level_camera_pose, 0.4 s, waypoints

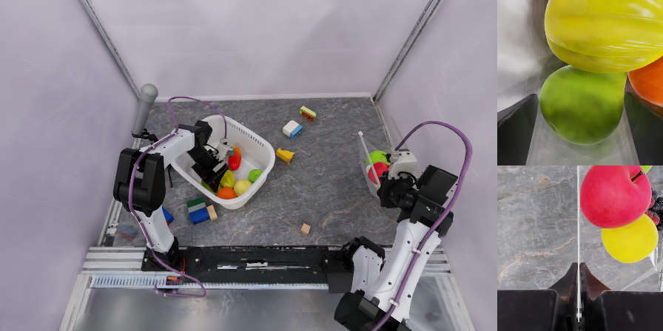R 385 676 289, 3 70 72, 100 -8 4, 2. L -173 812 392, 31 94 -14, 60 -31 -74, 83. Camera 853, -3 87 50, 100 3 0
R596669322503570572600492504002 L457703348531594486560469426083

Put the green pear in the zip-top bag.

R597661323486568572599505515000 L457703348531594485560469426084
